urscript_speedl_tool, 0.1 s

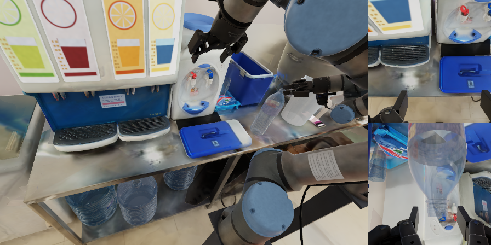R 572 444 761, -81 50 31, -36 0 -93, 50. L 98 228 509, -16 88 45, 95 1 32, 87. Camera 765, 9 69 72, 99 -12 0

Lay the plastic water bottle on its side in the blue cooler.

speedl(in_tool([-0.002, -0.004, 0.042, 0.00, 0.00, 0.00]), a=5) # right
rq_move(110) # right
speedl(in_tool([0.000, 0.000, 0.000, 0.00, 0.00, 0.00]), a=5) # left
rq_move(0) # left
